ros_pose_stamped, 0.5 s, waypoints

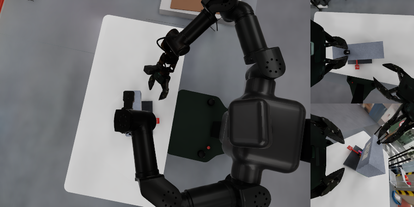R 401 -92 120, 16 75 -64, 67 -56 -49, 94. L 479 68 221, 0 -1 -100, -98 -18 0, 29. Camera 368 57 1193, 2 -11 -99, -98 -22 1
right_pose: {position: {x: 0.4008, y: -0.0924, z: 0.1204}, orientation: {x: -0.856, y: -0.297, z: -0.218, w: 0.363}}
right_gripper: {position: 0.0941}
left_pose: {position: {x: 0.4789, y: 0.0685, z: 0.2207}, orientation: {x: 0.768, y: -0.641, z: 0.002, w: 0.005}}
left_gripper: {position: 0.0293}

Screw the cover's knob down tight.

right_pose: {position: {x: 0.4008, y: -0.0925, z: 0.1202}, orientation: {x: -0.856, y: -0.296, z: -0.218, w: 0.363}}
right_gripper: {position: 0.0930}
left_pose: {position: {x: 0.4805, y: 0.0695, z: 0.2172}, orientation: {x: 0.768, y: -0.640, z: 0.002, w: 0.003}}
left_gripper: {position: 0.0262}
